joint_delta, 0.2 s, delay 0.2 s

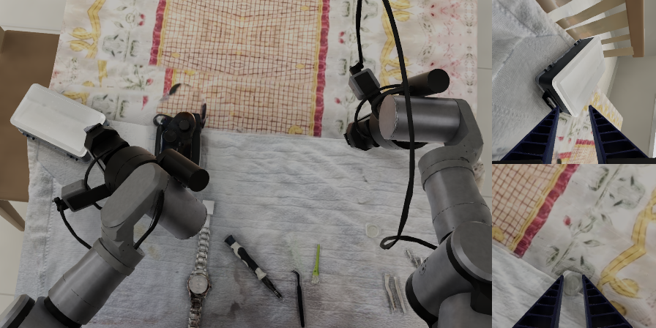R joints -71 -27 58 -23 -84 52 -118, 564 -194 15, 32 22 -92, 55 -84 -1, 27. L joints -29 18 -27 -91 -28 94 -75, 469 301 85, 45 65 -61, 49 39 78, 42. Camera 147 -8 1104, 29 3 -96, 10 -100 0

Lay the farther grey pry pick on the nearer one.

R505492495476511501512495 L500500500500500500500501
